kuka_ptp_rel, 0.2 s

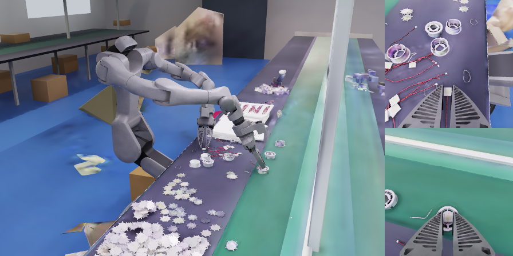R joints -9 -18 -85 -57 111 -46 -39, 721 -30 38, 48 11 -87, 24 -97 0, 22. L joints 73 71 26 -134 -22 52 -54, 371 131 18, 9 -48 -87, -98 -18 0, 18. Camera 967 -1663 813, -33 88 -34, 94 35 0

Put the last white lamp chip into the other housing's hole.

R: GRIP(23.5)
L: GRIP(17.7)
